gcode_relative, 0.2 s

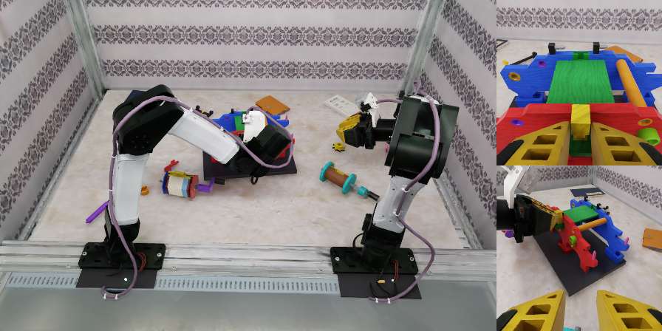R 276 -241 188, 40 87 -30, 91 -42 1, 21. L 319 1 125, 95 12 -28, 12 -99 -3, 12. Camera -534 -14 820, 73 2 -69, 2 -100 0

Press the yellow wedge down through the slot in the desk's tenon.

T1 G91 G1 X0.0 Y0.0 Z0.0 A0.0 B0.0 C0.0 S19.5
T2 G91 G1 X0.1 Y0.5 Z-1.9 A-1.4 B0.2 C0.5 S0.0
